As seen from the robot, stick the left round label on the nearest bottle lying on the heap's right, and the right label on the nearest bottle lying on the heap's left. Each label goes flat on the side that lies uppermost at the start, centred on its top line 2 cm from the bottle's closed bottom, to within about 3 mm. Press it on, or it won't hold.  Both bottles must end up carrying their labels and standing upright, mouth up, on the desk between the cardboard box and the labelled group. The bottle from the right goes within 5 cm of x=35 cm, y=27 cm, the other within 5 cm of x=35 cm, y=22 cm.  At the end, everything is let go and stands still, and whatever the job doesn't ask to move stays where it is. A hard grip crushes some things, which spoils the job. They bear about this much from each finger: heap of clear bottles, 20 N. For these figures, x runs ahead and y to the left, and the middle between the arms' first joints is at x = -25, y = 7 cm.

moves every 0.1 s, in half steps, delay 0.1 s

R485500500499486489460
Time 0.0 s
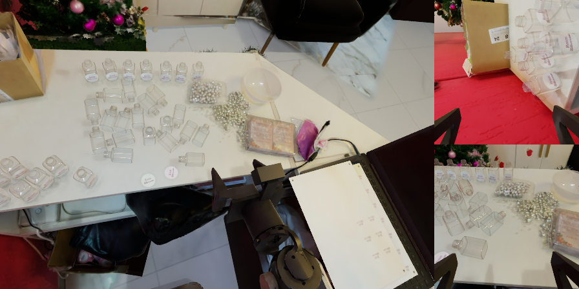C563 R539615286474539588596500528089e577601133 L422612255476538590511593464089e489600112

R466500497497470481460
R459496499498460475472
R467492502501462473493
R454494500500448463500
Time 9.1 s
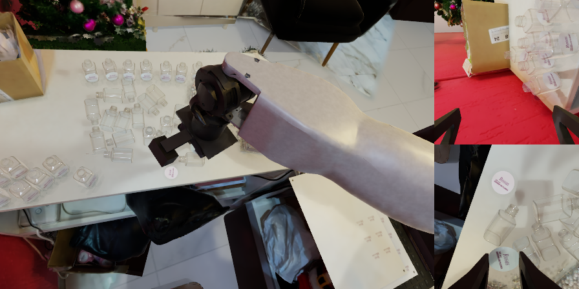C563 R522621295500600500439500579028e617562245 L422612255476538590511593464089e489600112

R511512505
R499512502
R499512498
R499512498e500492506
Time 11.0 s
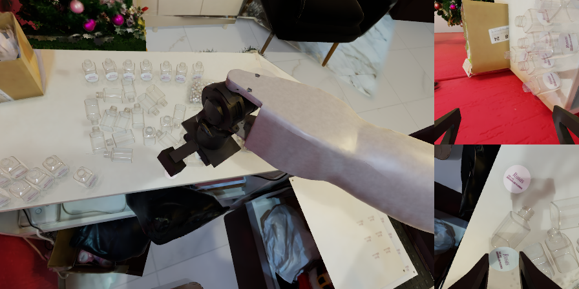C563 R524626295500600500437500578028e619559245 L422612255476538590511593464089e489600112

R494514498
R493516496
R495518495
R497516495
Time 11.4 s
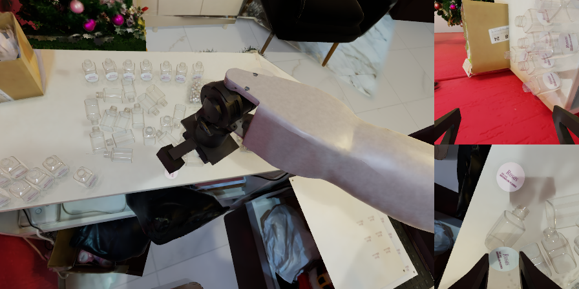C563 R523628296499600501438499578028e619560245 L422612255476538590511593464089e489600112

R500518494
R498518493e497498503
R498516493e498496506
R500512494
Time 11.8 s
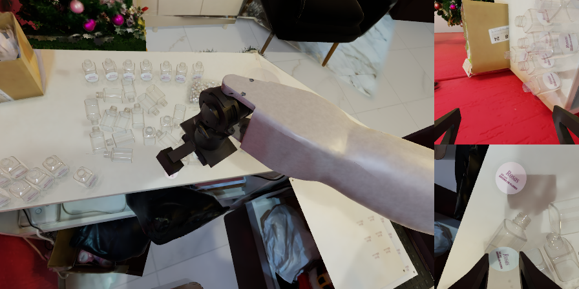C563 R524632295500600500437500578028e618560245 L422612255476538590511593464089e489600112

R498504499
R499508498
R499510496
R497512495
R497512495
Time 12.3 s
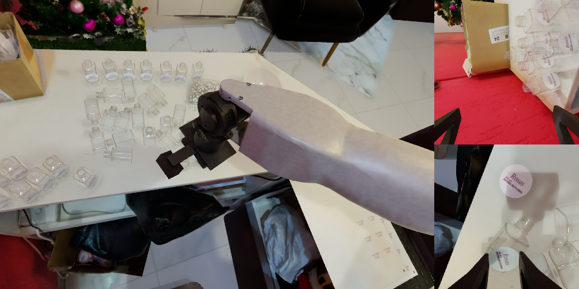C563 R524632295500600501438499578028e618560245 L422612255476538590511593464089e489600112

R498514493
R498516491
R498516491
R500500500
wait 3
R500490500
R500476500
R500474492502480501500
R500478485502458501500
R502486486500444500500
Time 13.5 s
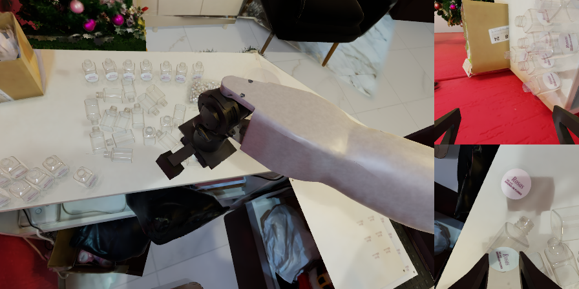C563 R523629294498600501428498569028e619558246 L422612255476538590511593464089e489600112

R504496486501440498500
R503498490502438499500
R500500494502438501500
R499502496500438500500
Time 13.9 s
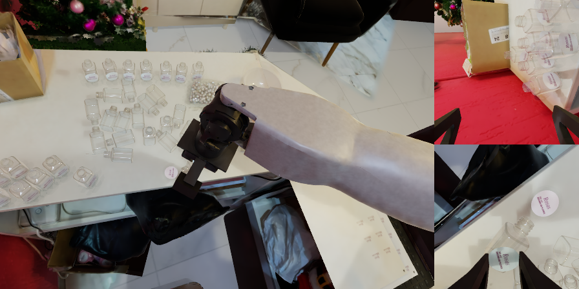C563 R523630291500600500407500537028e621556247 L422612255476538590511593464089e489600112

R499504498500438500500
R499506498502438501500
R500506500502440501500
R502506501501454498500
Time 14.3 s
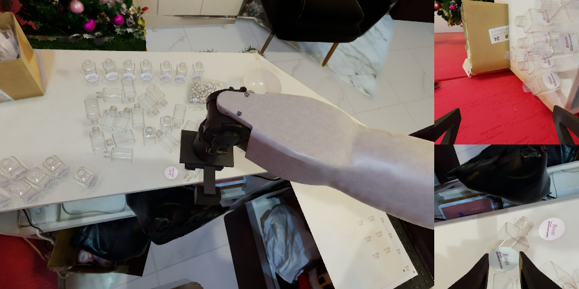C563 R523631290499600500400499493028e621554248 L422612255476538590511593464089e489600112

R500504500500466500500e498502499
R499502502502484501500e499506498
R501504496
R499504496
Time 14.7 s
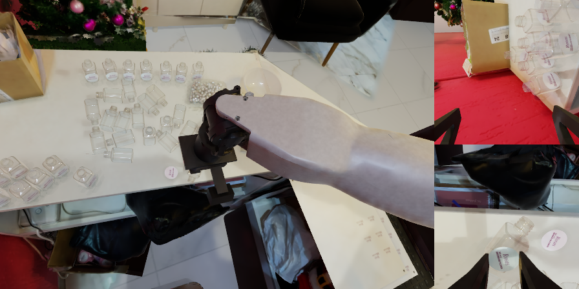C563 R523632290500600501404500473028e621553248 L422612255476538590511593464089e489600112

R499502496
R499502496
R501502496
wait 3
R500500500498500499528
R500500500500500500528
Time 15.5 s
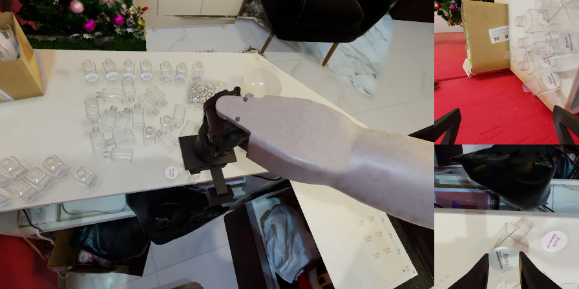C563 R523632290499600501404500474037e621554248 L422612255476538590511593464089e489600112

R497496497510508501519
R497494495519518499500
R495496486531528500500
R498498485540536498500
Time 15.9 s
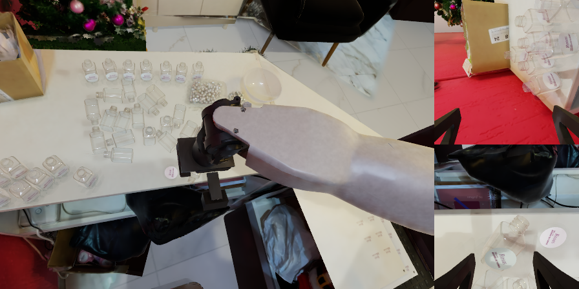C563 R523632290500599511401502483055e622555246 L422612255476538590511593464089e489600112

R498506485544540499500
R497514487542542499500
R498518493542540499500
R494522492542540499500
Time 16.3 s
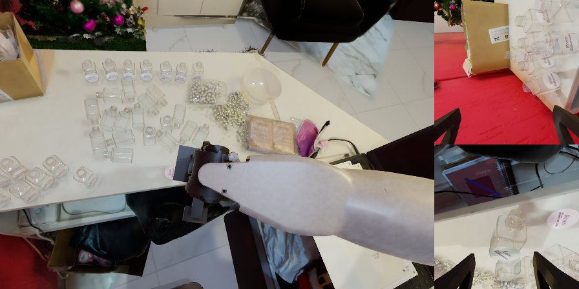C563 R524632291509591541401504514055e622560243 L422612255476538590511593464089e489600112

R493520496531528500500
R490520497518518501500
R499512502508510500490
R503504505502504499490
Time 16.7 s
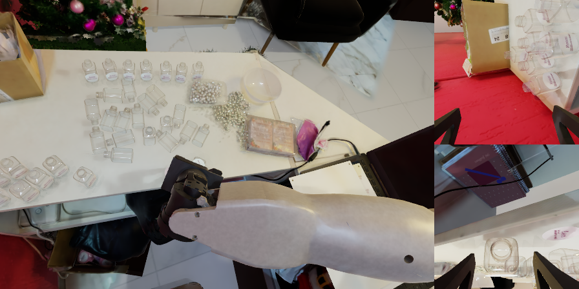C563 R522636290518581556405499531053e617566241 L422612255476538590511593464089e489600112

R501498502500500500483
R501498504500500500490
R501498504500500500485
R501498504500500500491
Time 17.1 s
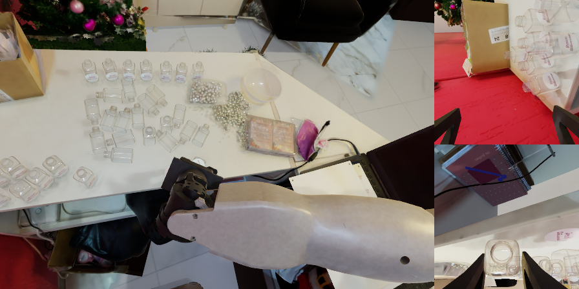C563 R523636290519581556405499532032e616567241 L422612255476538590511593464089e489600112

R501498504500500500495
hold
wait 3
R496478499497502503500
R492456500494504507500
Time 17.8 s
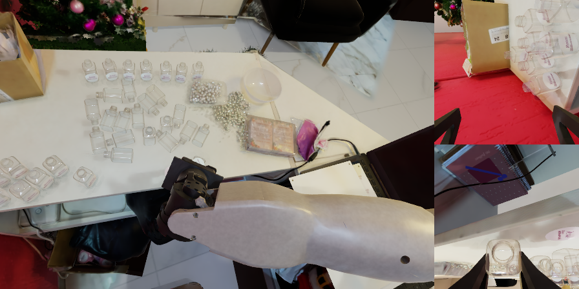C563 R523636290519581556405499533028e617566241 L422612255476538590511593464089e489600112

R481422503483510516500
R469400506476516527500
R432400515470520534500
R399418515465522538500
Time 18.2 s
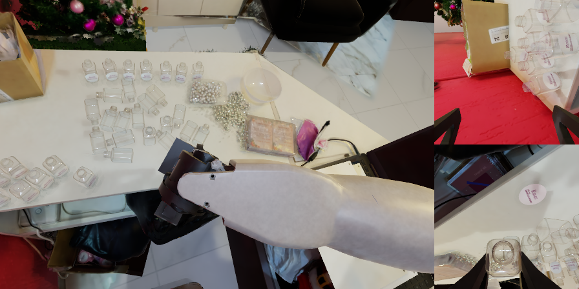C563 R519622290511590541409492542028e616564244 L422612255476538590511593464089e489600112

R365458512461522539500
R344486511460522541500e395534536
R340504510460522541500e389540529
R344502513461524539500
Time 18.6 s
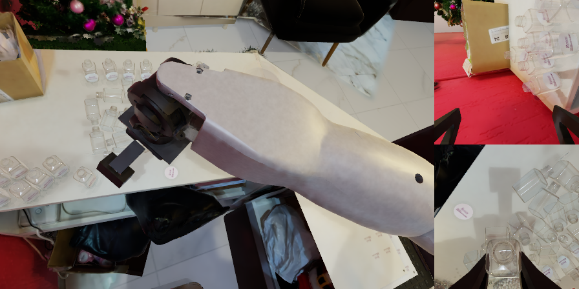C563 R495613294490598515421483560028e602567250 L422612255476538590511593464089e489600112

R344498513460524541500
R340502510458524543500
R346510503456522540500
R389510496470516527500e410536487
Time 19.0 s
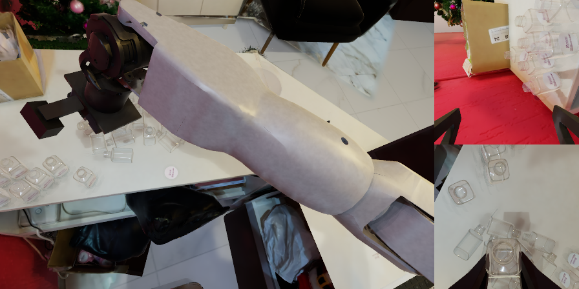C563 R468612298465593494437481576028e582575251 L422612255476538590511593464089e489600112

R391508496471514525500e410532482
R422502496478510519500
R413504510477514523500
R428502498481510518500
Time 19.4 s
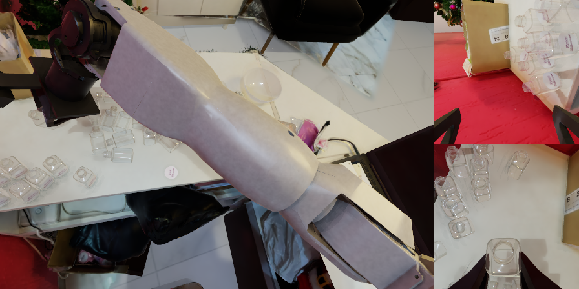C563 R450612299449584482448486584028e566581248 L422612255476538590511593464089e489600112

R411508501475514522500
R425502495481510518500
R418530497475512522500
R409548491472514528500
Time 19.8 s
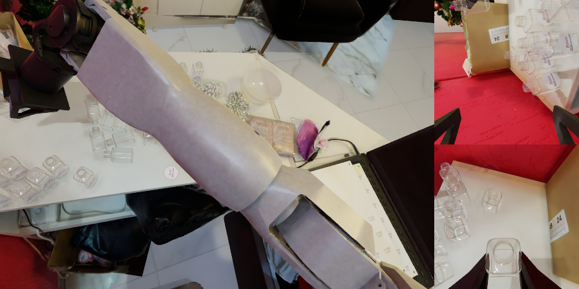C563 R435613301435573476457491590028e554584245 L422612255476538590511593464089e489600112

R436572491475514522500
R465576476482506514500
R486558474490502506500
R495542488
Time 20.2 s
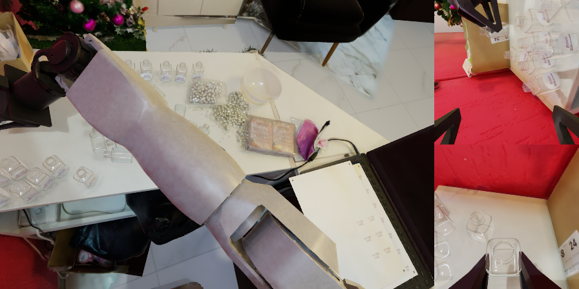C563 R425625299425560472464499593028e544587239 L422612255476538590511593464089e489600112

R499524496
R497512497
R497508497
R497502497
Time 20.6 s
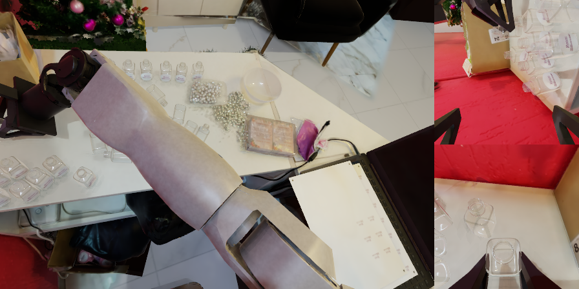C563 R426630299425559472465500594028e543588237 L422612255476538590511593464089e489600112

R497500497
R495500497
R497500497
R496500499
R497500497
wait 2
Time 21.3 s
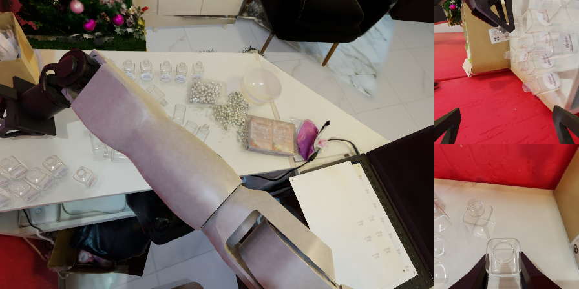C563 R425630299424559472465500594028e543588237 L422612255476538590511593464089e489600112

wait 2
R500504500
R500510500
R500512500
R500514500
R500512500
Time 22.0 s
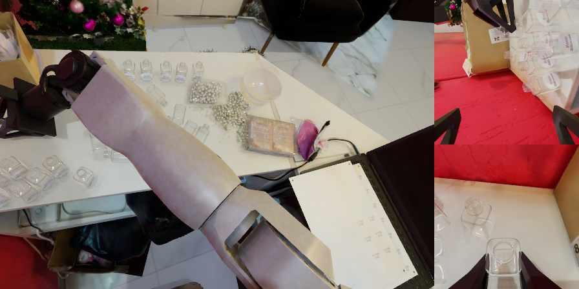C563 R425631299424559472465499594028e543588237 L422612255476538590511593464089e489600112

R501512498
R501512498
R501514498
R500514500
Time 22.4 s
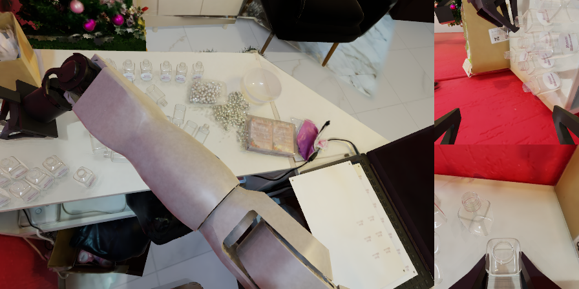C563 R425633299424559473466499594028e542588237 L422612255476538590511593464089e489600112

R500514500
R501516498
R500500500500500500500
R500500500
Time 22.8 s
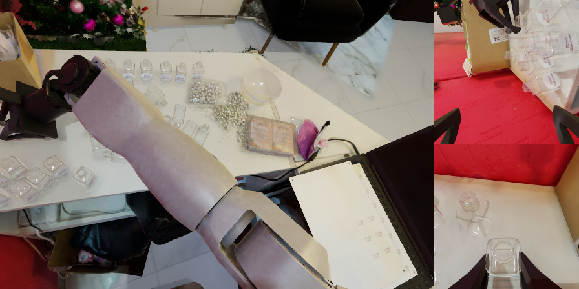C563 R425633299423558472465499594028e541588237 L422612255476538590511593464089e489600112

hold
hold
R500502500500500500515
R500502500500500500515
R515482504500500500510
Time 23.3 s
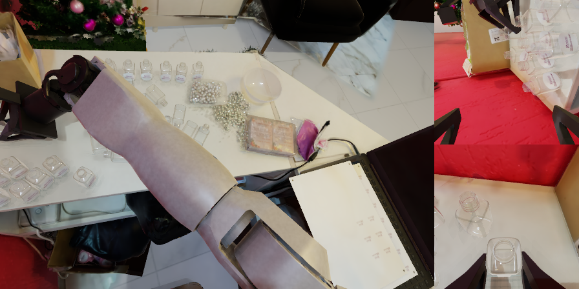C563 R424634299423558472465499594040e543588237 L422612255476538590511593464089e489600112

R530462510
R562436516509492490500
R590422528516486479500
R615428526524480473507
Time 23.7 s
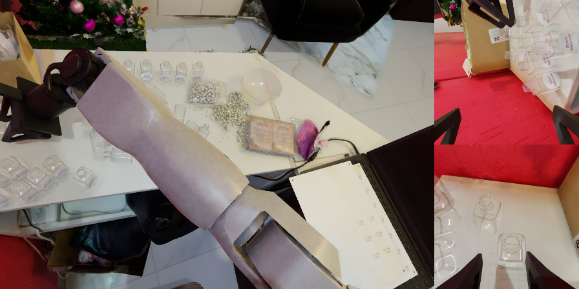C563 R433626298430564470460499591041e550587240 L422612255476538590511593464089e489600112

R585450524519486482507
R593460514520484480505
R568484501513488483500
R595488484519480476500
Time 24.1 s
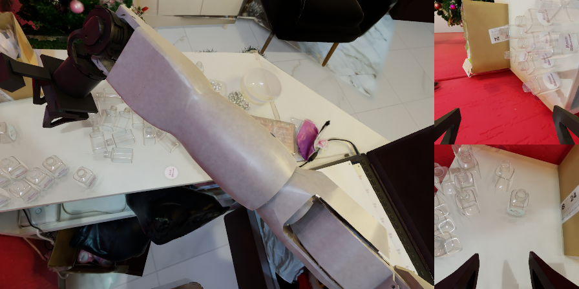C563 R449617301441576472451493587047e563583246 L422612255476538590511593464089e489600112

R631498489527478470500
R663496477531472463500
R677508479534472459500e643452513
R683514474535470455500e645442507
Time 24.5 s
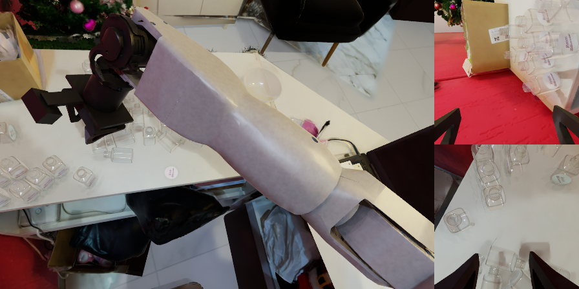C563 R472618296463590479436491577047e582578248 L422612255476538590511593464089e489600112

R687516465535466453500e646434501
R681522465535466455500e636436494
R674532469534466457500e627438488
R632546479528474466500e590456487
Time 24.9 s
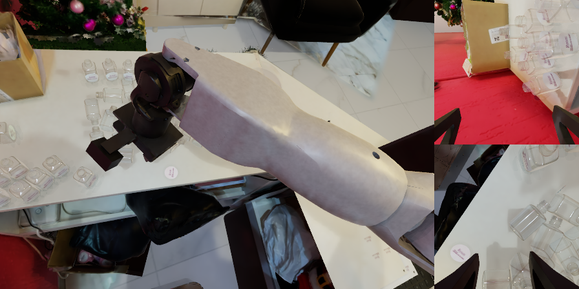C563 R495622291485598491423495564047e599572248 L422612255476538590511593464089e489600112

R587556486519484476500e554476490
R536544495507494489500
R501526498
R496516501
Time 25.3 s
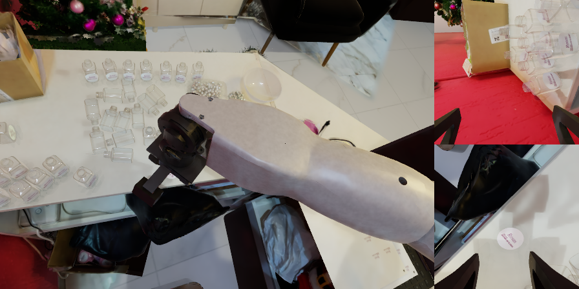C563 R511633287501600500417501555047e610567246 L422612255476538590511593464089e489600112

R498514499
R501512498
R501512496e502490507
R499506498e502488507
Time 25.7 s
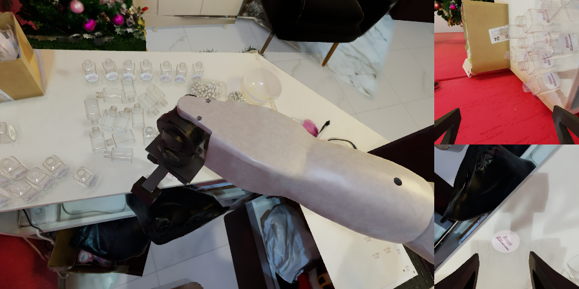C563 R510635287500600501417500555047e609568245 L422612255476538590511593464089e489600112

hold
R499490510
R500492508
R501496504
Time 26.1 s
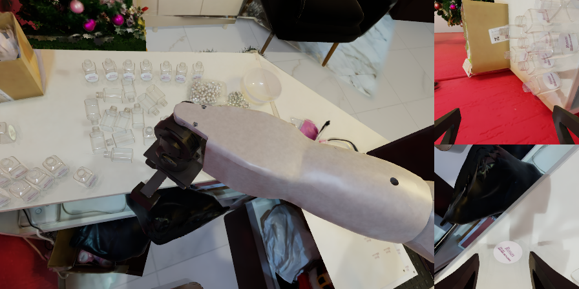C563 R509636286501600500416500554047e609567246 L422612255476538590511593464089e489600112

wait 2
R501504502
R501510502
R500514500
R499516498
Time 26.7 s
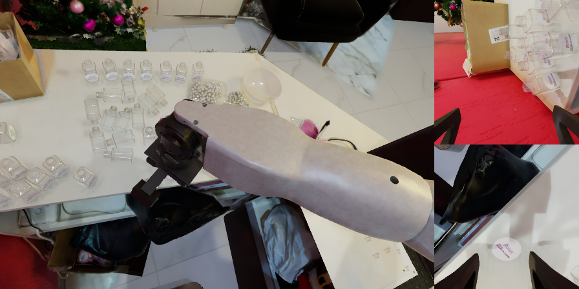C563 R510636287501600501417500555047e609567246 L422612255476538590511593464089e489600112

R499518496
R499516496
R498516493
R496514493
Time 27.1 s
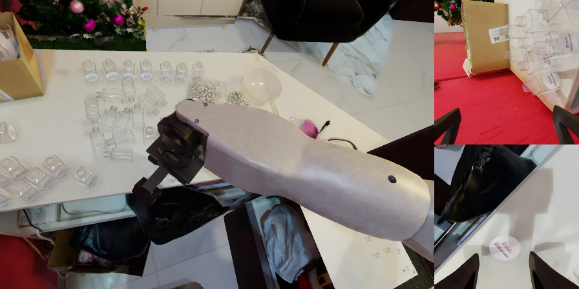C563 R510638288500600501417500556047e609567246 L422612255476538590511593464089e489600112

R498514493e499496502
R498514491e501496502
R500500500
R500500500
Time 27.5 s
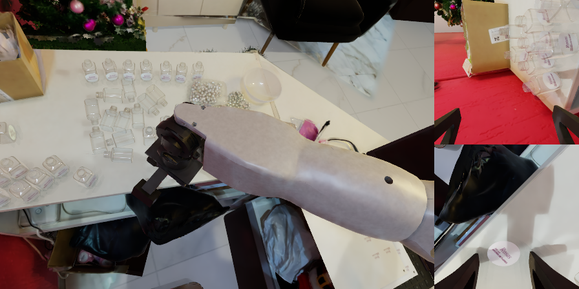C563 R510639288500600501417500555047e609567246 L422612255476538590511593464089e489600112

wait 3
R499504498
R499506498
R499508498
R500500500
hold
hold
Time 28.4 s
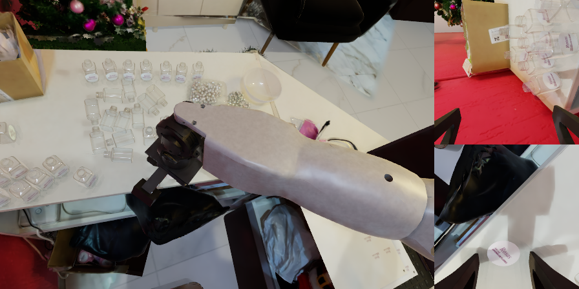C563 R510639288500600501417500555047e608567247 L422612255476538590511593464089e489600112

hold
R498504499
R500506500
R500508500
R500500500
R500500500
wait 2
R499496498
R499492496
R498492493
R496494493
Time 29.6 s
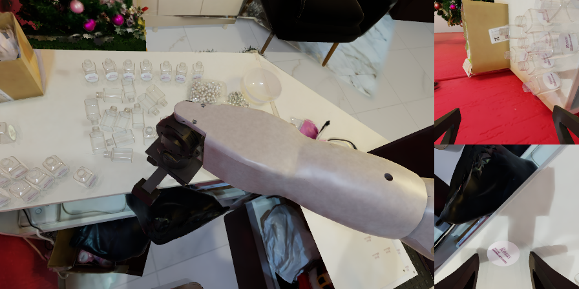C563 R510639288500600500417500555047e608567247 L422612255476538590511593464089e489600112

R495496495
R499498498
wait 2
R500500500
R498504499
R500506500
R500508500
R499510498
R500512500
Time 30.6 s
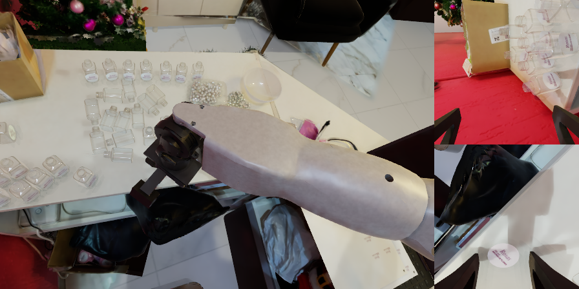C563 R509639287500600500417500555047e608567247 L422612255476538590511593464089e489600112

R500512500
R498512499
R500500500
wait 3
R500504500500500500477
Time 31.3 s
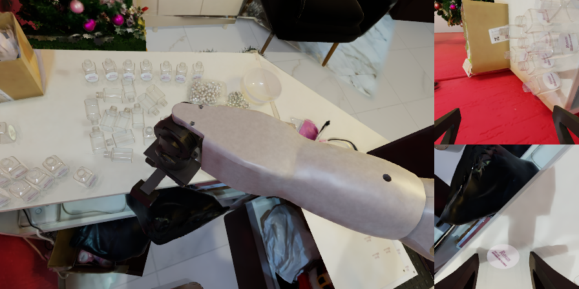C563 R509639288501600500417500555048e608567247 L422612255476538590511593464089e489600112

R500504500500500500477
R498502499500500500487
hold
R498482501
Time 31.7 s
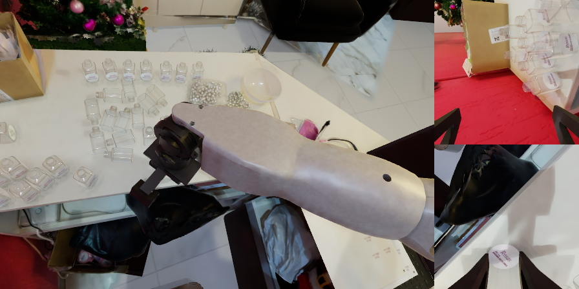C563 R509639288500600500417500555028e608567247 L422612255476538590511593464089e489600112

R493462502500502500500
R484430506500508500506
R472404511502512501500
R440404530503514503500
R414420537503514503500e433472557
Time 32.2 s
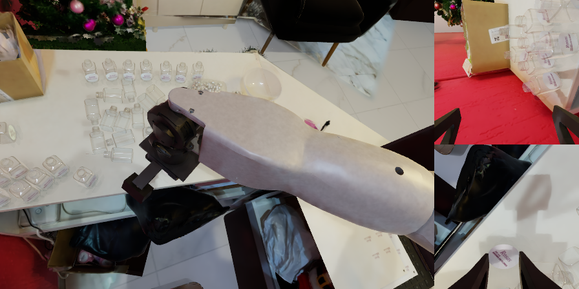C563 R507628288502600500420501560028e606565250 L422612255476538590511593464089e489600112

R394454534501512502500e410480559
R391472535501510502500
R415492531501510502500
R440510515499506502500
